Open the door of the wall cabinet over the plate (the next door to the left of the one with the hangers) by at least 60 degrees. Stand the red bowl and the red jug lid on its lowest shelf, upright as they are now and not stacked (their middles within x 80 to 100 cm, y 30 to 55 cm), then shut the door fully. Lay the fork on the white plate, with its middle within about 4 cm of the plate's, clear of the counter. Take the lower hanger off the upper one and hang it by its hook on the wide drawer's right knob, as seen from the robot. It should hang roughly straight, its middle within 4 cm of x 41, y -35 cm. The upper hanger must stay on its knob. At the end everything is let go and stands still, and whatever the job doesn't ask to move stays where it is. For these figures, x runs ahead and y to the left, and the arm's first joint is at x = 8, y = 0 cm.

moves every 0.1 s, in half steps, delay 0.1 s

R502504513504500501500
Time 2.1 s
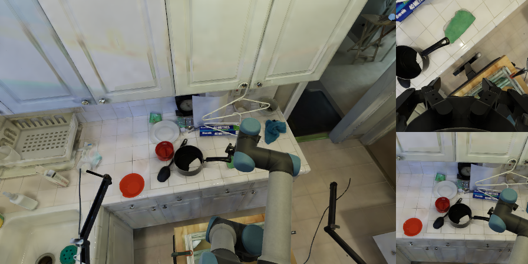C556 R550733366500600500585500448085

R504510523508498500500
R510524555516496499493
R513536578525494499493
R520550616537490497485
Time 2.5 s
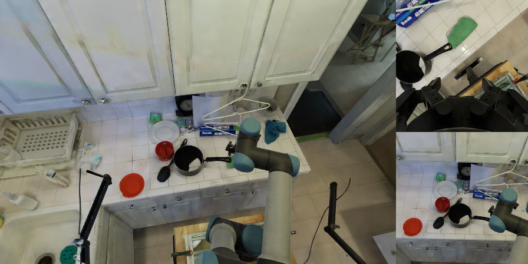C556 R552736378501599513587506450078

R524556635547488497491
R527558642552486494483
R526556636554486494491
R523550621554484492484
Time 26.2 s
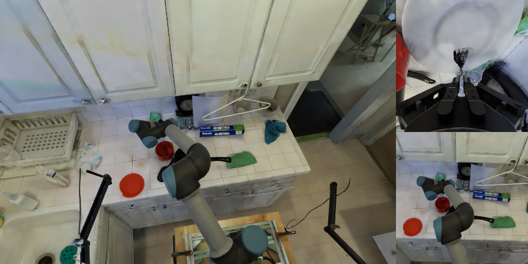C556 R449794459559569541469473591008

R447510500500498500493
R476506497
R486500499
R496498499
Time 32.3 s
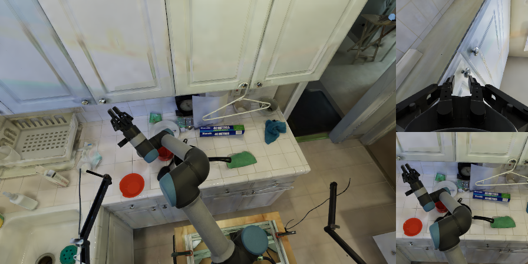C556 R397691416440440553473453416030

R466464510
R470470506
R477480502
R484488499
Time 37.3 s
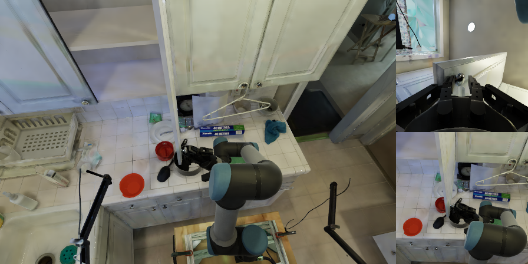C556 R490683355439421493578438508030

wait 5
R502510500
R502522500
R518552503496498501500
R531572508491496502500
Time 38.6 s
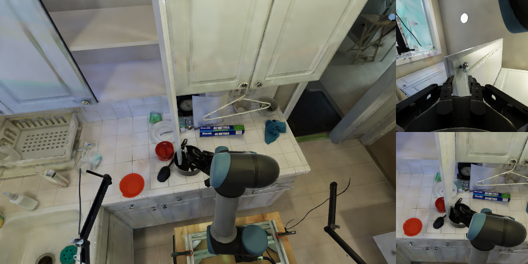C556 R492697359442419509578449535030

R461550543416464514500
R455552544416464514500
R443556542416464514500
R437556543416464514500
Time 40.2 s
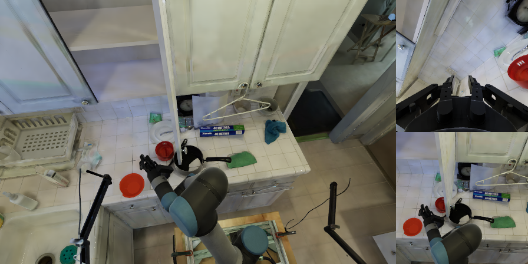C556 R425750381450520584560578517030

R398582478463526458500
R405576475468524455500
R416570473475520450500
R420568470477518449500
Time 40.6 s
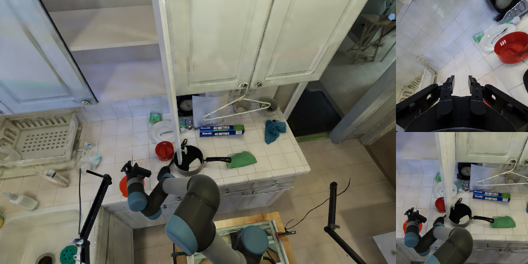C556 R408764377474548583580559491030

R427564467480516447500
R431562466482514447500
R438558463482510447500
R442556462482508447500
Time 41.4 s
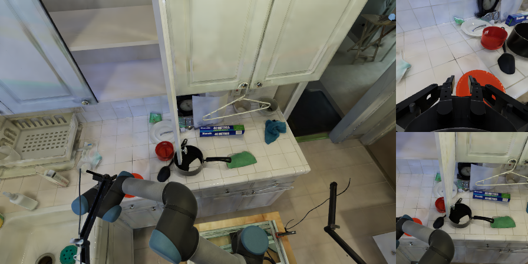C556 R387784363529567568595489471030

R475556442483506454500
R482556446484506458500
R490542459489504471500
R494532468494504480500
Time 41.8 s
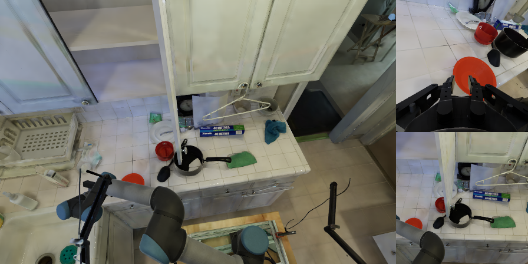C556 R384791356546564562589466469030

R497518483498502491500
R498512489
R499510496
R499508496
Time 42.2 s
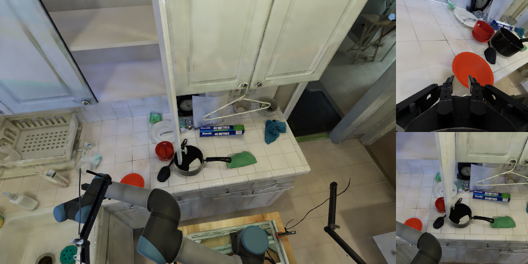C556 R384792354549563561587463469030

R499508496
R498506498
R500504498
hold
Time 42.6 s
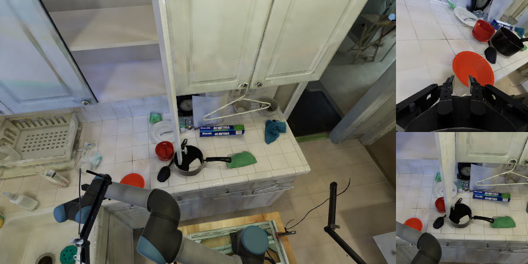C556 R384793354549563560587462469030

hold
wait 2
R502504513504498493500
R501508525505494487500
R504516552512488472500
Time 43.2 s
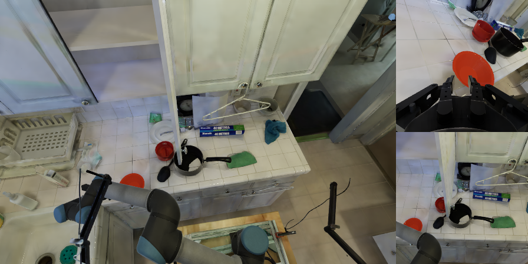C556 R384793355550560562586460469030

R508520571513486464500
R513526580516484458500
R513526578514486460500
R519530551509490473500
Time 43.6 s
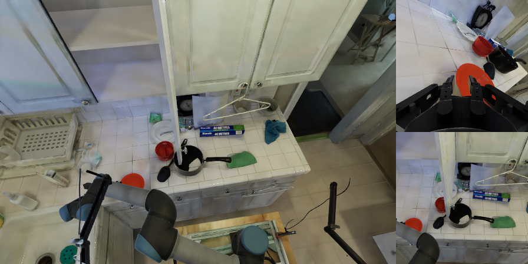C556 R385797367556542572578443473030

R523532527505496487500
R526530505
R520522504
R511510504502500500470
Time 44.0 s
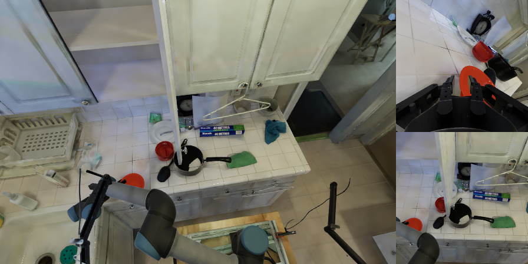C556 R389804369557537574575439473030

R507500507502500500470
R503492507500500502472
R501492506500500502486
R501494504500500500493
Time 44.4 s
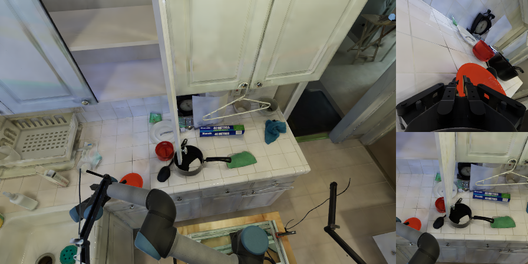C556 R390804370556538574575439474007

R503496505500500500493
R502498502500500500494
hold
hold
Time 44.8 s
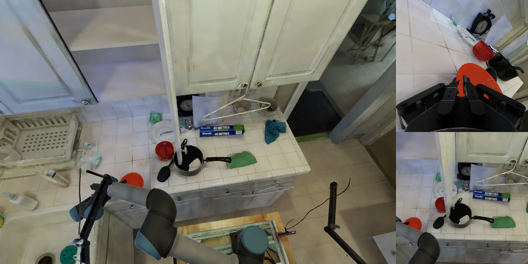C556 R390803370556537574575440473007

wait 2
R500486500
R500470500
R493442505
R484422509500498500494
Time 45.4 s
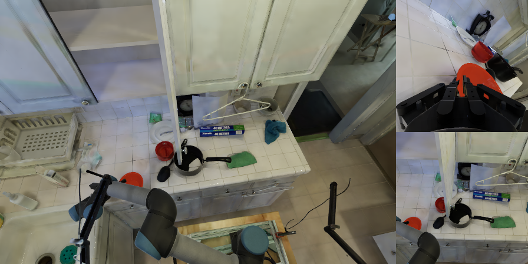C556 R390800370556537574575439473007

R448400524500490500494
R419390537500484502494
R401380546500478502494
R408378543500478500494
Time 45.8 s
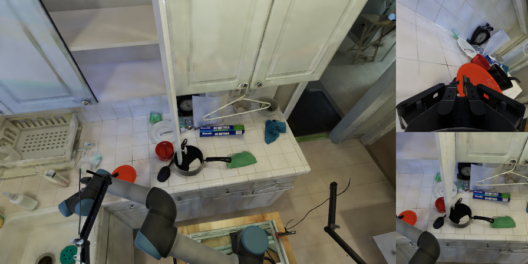C556 R378781376550538578577440480007

R417370539500478498494
R424366534500478500494
R442362525500476500494
R455358520500476500494
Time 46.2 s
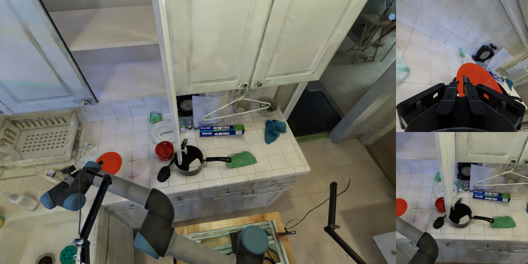C556 R364757382538538584579440491007

R480356508500476498494
R496352501500474500494
R514372493500476500494
R520392490500478500494
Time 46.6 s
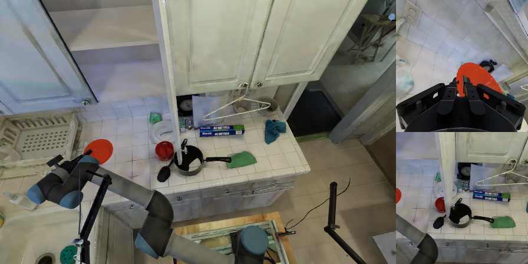C556 R362731383524538589580439504007

R520428490500486500493
R516452493502490500493
R507482495
R502494498
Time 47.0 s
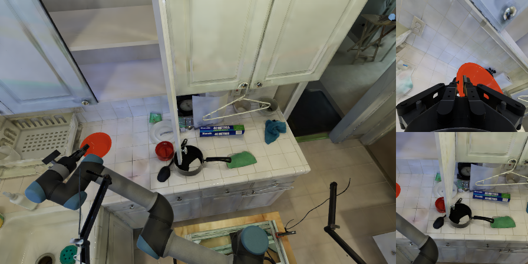C556 R365720382518537591579439509007

hold
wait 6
R507490507
R511478516
R529448540500504500493
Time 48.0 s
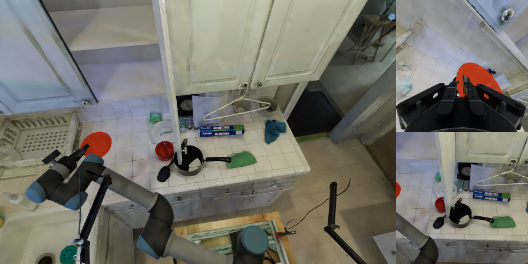C556 R366720383518537591579439509007

R541422559
R558394577502506500493
R564384580504504501493
R571380583508508500493
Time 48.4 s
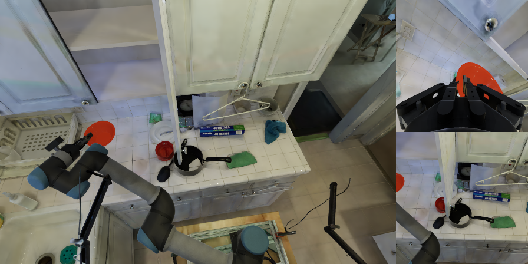C556 R374705394521536591579439506007

R574378582513508498493
R577384584515508497493
R579388587515506497493
R581398595507500497493
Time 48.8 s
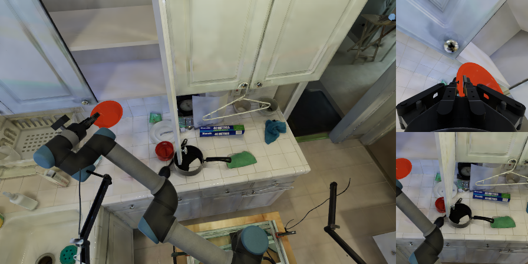C556 R387685409525528593578437498007

R585404598502496498493
R587424609494488501493
R587442615491484504493
R593466620491484504493
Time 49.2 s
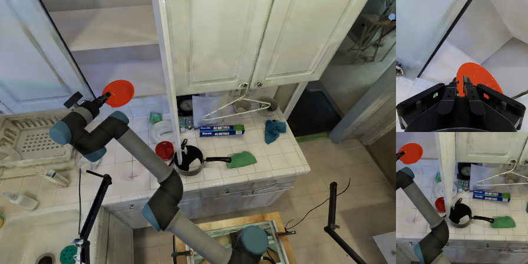C556 R401673429520530593578437504007

R597480619495488503493
R597504617498494502493
R595522617
R569534587498498502493
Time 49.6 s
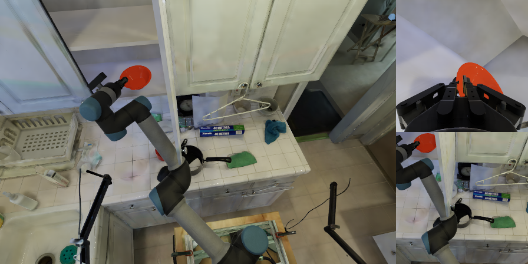C556 R418673450514533593578439510007

R542532557
R513528527
R507524518
R503514507500500502521
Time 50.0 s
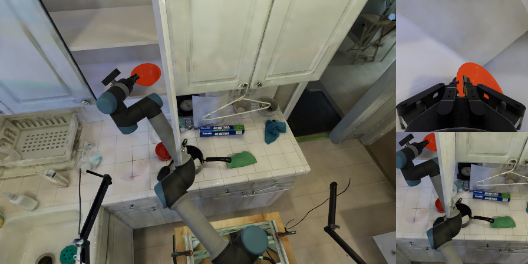C556 R423678458513534593578439511007

R503504505500500502521
R502498502500500502521
R502498502500500500511
R502496500
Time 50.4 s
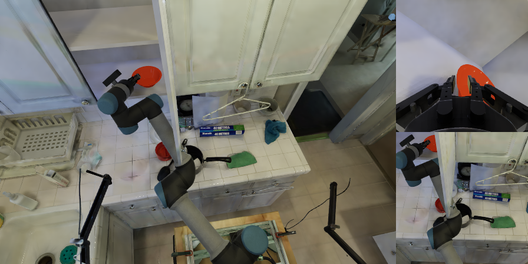C556 R423679458513534593579439511028

R502496500
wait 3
R496488489
R490480480
R474466456502502502500
R463456440505504507500
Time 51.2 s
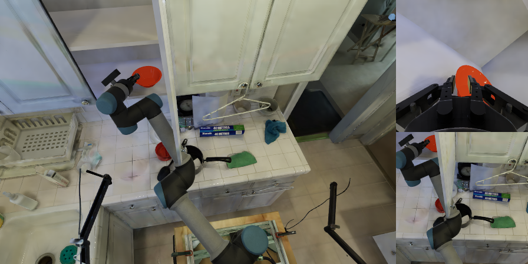C556 R421676455513534593579440511028

R444464401513514525500
R433478375522524541500
R424514359528532556500
R421540362527536558500
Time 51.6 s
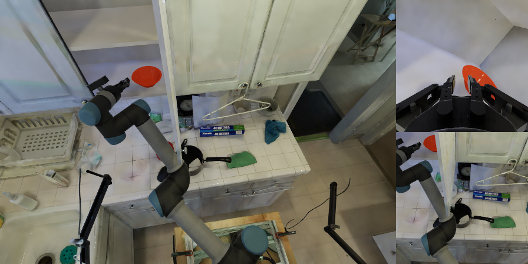C556 R411671435519526595591458493028

R424580387520532553500
R427602404513530545500
R446636443500526533506
R458652463491524525506
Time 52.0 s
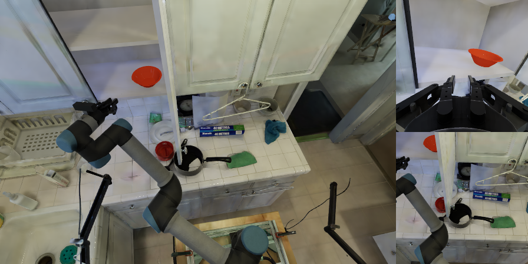C556 R399687418530525592595488472028

R488666489482526517507
R503668496481528515500
R526668501483534513500
R535670501484536511500
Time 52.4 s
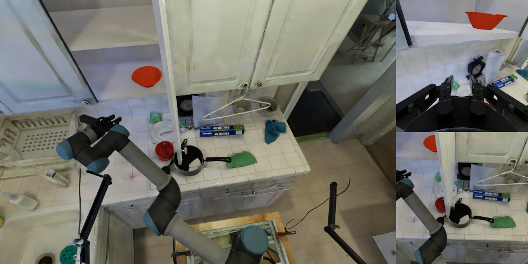C556 R399716417542538582590494457035

R547668499488540510500
R551666498488542508500
R558662495495544505500
R562660494498546502500
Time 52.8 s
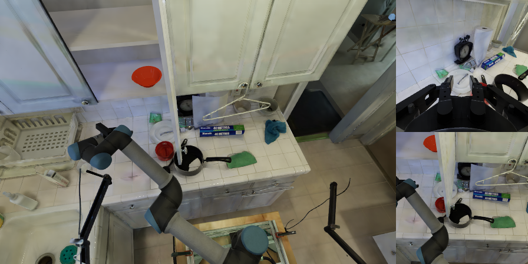C556 R408744416559546566576496435035

R565656490504546499500
R567656491505546497500
R559634489507540495500
R553616490507534493500
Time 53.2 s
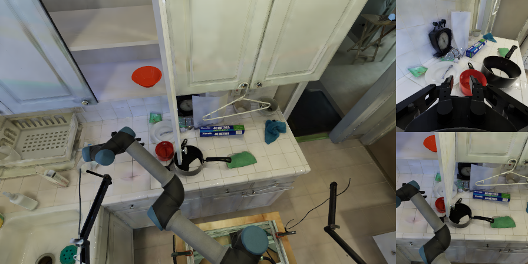C556 R420770415576544548555498416035

R536578491507522495500
R527556495505514495500
R513528496500506498500
R506518499
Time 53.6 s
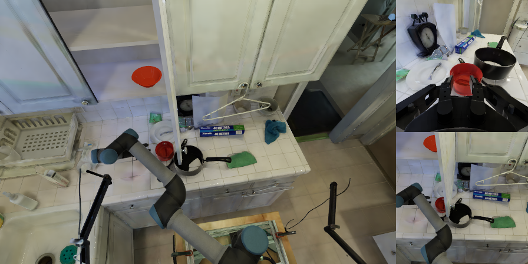C556 R425780414581541541545500411035

R500510498
R500508500
R500508500
R500508500
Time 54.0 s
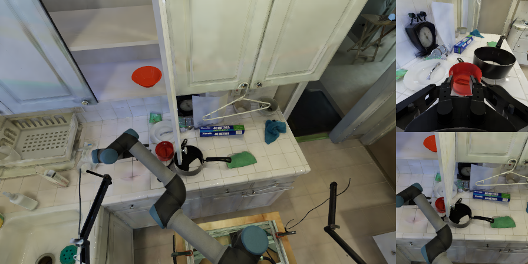C556 R425780414582541541545500411035

R500504500
hold
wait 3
R511504496502508500500
R520506492504514501500
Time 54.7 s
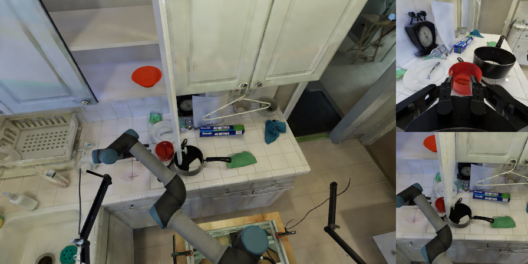C556 R426781414582541540545499410035

R546510483508534502500
R562510474509546504500
R580510469511560504500
R582510467513562507500
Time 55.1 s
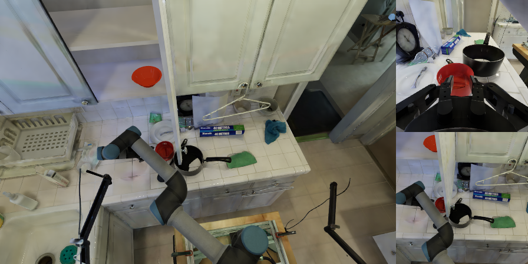C556 R436784409589540520520504402035

R569516473511552504500
R553522480509540504500
R529530489504524501495
R519536496502516500495
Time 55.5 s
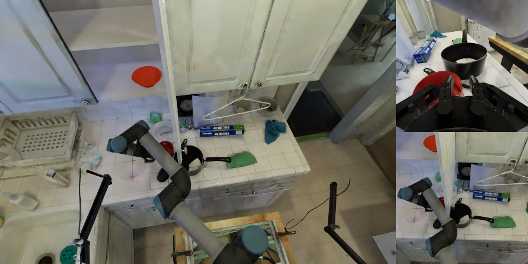C556 R446789405591541497492510401035

R509534498500508500494
R506534499500508500500
R504518499500506500470
R502508500500502500472
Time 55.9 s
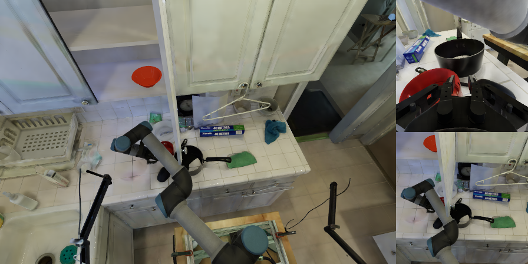C556 R447795405591541492487509401028

R500498500502500502472
R500498500502500502487
R500498500502500500494
R500498500500500500494
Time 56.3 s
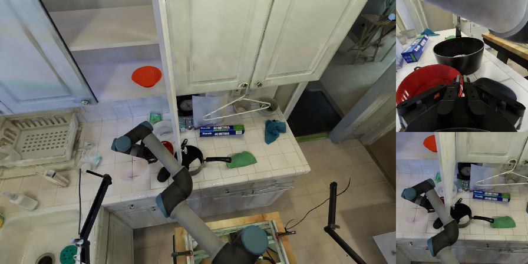C556 R448795405591542493487510401006

R500498500500500500494
R498496500
R500496502
hold
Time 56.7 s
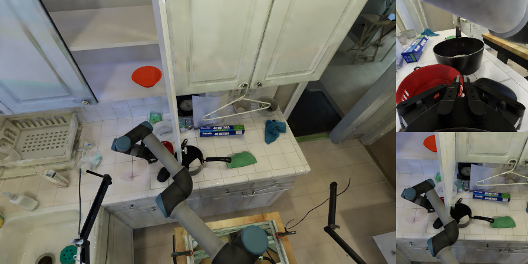C556 R448795405591541492487510401006

hold
hold
R500482500
R500468500
R498436502500496500494
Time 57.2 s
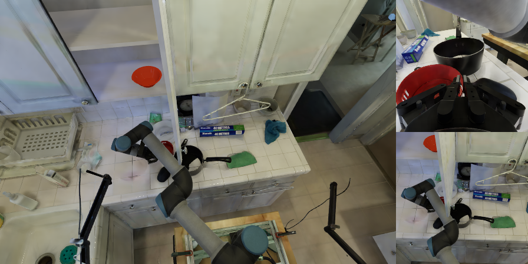C556 R448792405591542493487510401006

R498416502500492500494
R493378503500480498494
R489358502500472498494
R489342502499464496494
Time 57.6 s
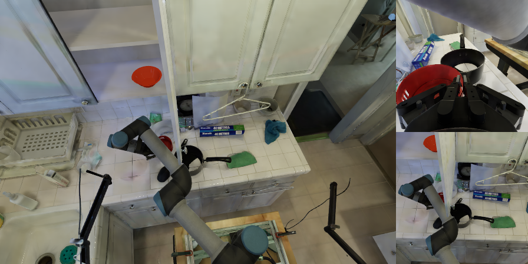C556 R447773406591541502497510401006

R492342498499466496494
R495342495499466496494
R495342495500466498494
R495342493500464498494
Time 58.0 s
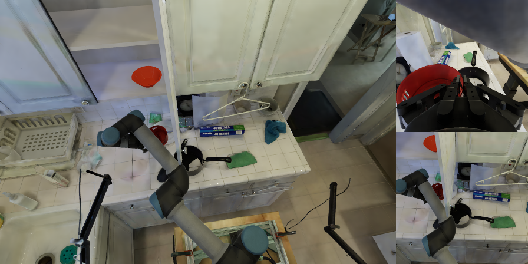C556 R446742406589539523521510403006

R496344491500466498494
R494344489498464500494
R494344489498464502494
R489344486495460503494
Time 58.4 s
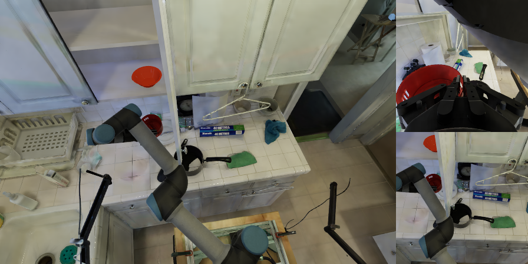C556 R445717405583539540540509409006

R485344485495460503494
R470346488498454502494
R461348492500450500494
R444354503505448497494
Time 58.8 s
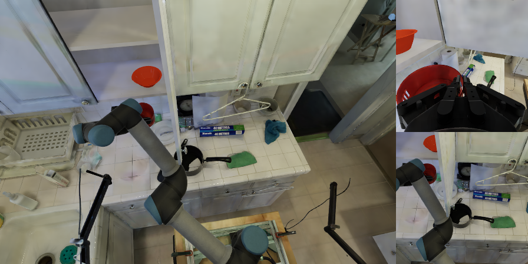C556 R440687403566540563566508425006

R436360514509448494494
R440386527511458496494
R450410535509468498494
R467452532504480501494
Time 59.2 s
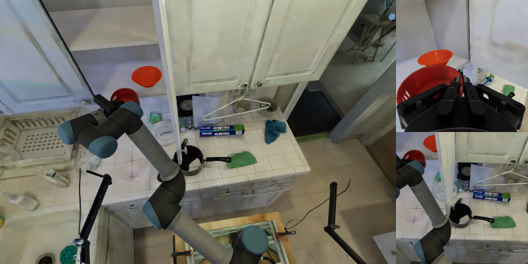C556 R431668407551535579582510443006

R479470524502486498494
R494490511
R497498506
R498504502
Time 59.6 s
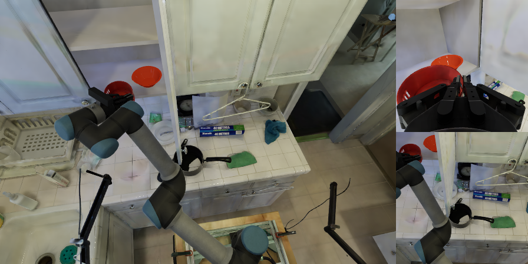C556 R429663410546534582585511448006

R498506502
R498504502
hold
R498504502
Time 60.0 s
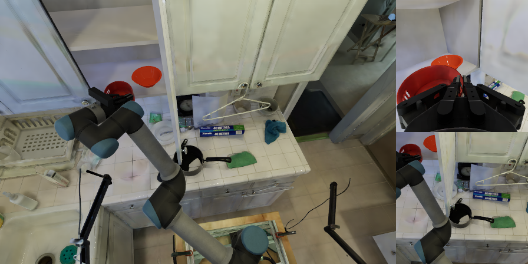C556 R428664410546534582585510448006

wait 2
R496502511500500502494
R490502518499498504494
R479500543498492508494
R472496558500488510494
